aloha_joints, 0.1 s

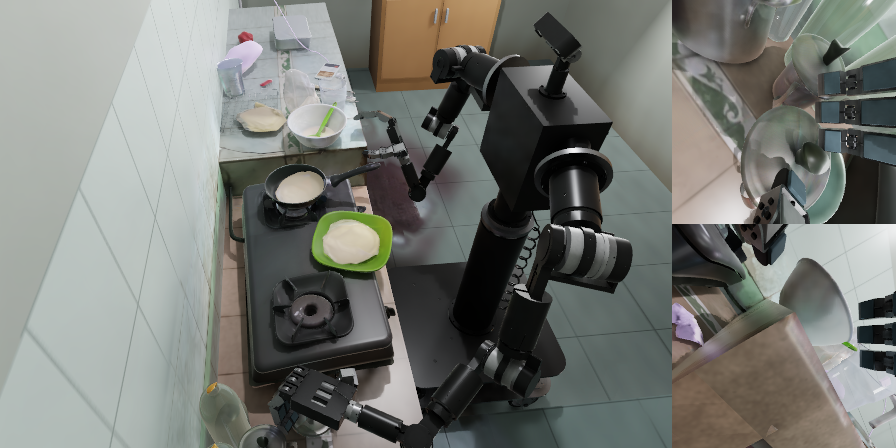R joints 94 -67 -127 -42 81 -128 -8, 335 -473 231, 93 -1 -37, -10 96 -28, 114, tips -112 -40 144, -161 -173 131, -136 -195 131, -109 -214 123. L joints -91 -57 -144 57 -103 -71 -65, 609 511 138, 8 12 -99, 99 11 10, 43, tips -110 64 132, -110 115 133, -84 132 132, -62 151 125. Camera 599 1029 1310, -7 -70 -71, -99 10 0
[-1.594, -0.991, -2.509, 0.993, -1.805, -1.241, -1.138, 0.38, -0.110, 0.064, 0.132, -0.110, 0.115, 0.133, -0.084, 0.132, 0.132, -0.062, 0.151, 0.125, 1.639, -1.175, -2.221, -0.726, 1.409, -2.236, -0.147, 1.00, -0.112, -0.040, 0.144, -0.161, -0.173, 0.131, -0.136, -0.195, 0.131, -0.109, -0.214, 0.123]

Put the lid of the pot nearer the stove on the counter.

[-1.604, -0.988, -2.504, 0.975, -1.806, -1.242, -1.123, 0.36, -0.110, 0.064, 0.132, -0.109, 0.114, 0.132, -0.084, 0.132, 0.132, -0.061, 0.150, 0.124, 1.639, -1.175, -2.221, -0.726, 1.409, -2.236, -0.147, 1.00, -0.112, -0.040, 0.144, -0.161, -0.173, 0.131, -0.136, -0.195, 0.131, -0.109, -0.214, 0.123]
